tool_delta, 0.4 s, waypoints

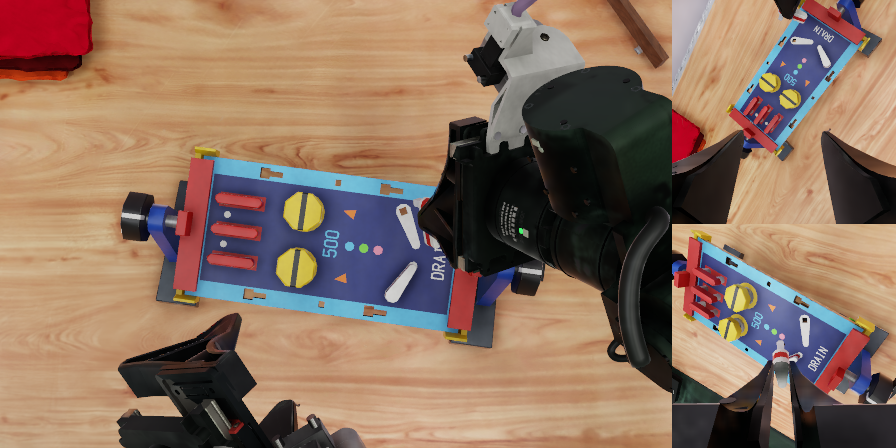R 76 535 144, -48 72 51, 88 34 34, 12. L -50 454 19, 55 51 66, 48 45 -75, 63. Camera 755, 0 97 24, 100 0 0

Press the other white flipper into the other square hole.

R502502518464473485488 L491478499466474530501
